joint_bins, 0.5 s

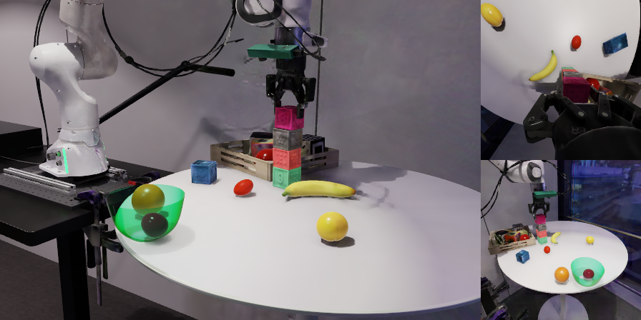R joints -14 24 33 -99 -14 118 -55, 626 163 194, -2 0 -100, -98 19 2, 71. Camera 1177 -891 375, -54 81 -25, 83 55 0

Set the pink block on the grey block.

126 115 132 142 137 103 123 225
